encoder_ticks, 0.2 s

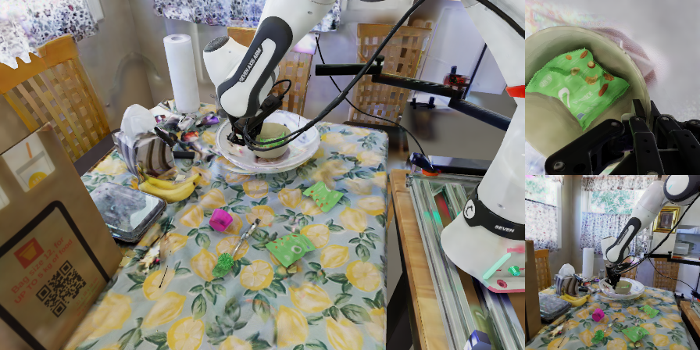R joints -21 46 -10 -101 -13 141 21, 523 -359 65, -19 -19 -96, 62 74 -27, 7. Camera 369 456 664, 11 -75 -66, -99 -14 0
1805,2574,1936,902,1902,3655,2283,7

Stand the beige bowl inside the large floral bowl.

1803,2585,1943,922,1906,3658,2288,0
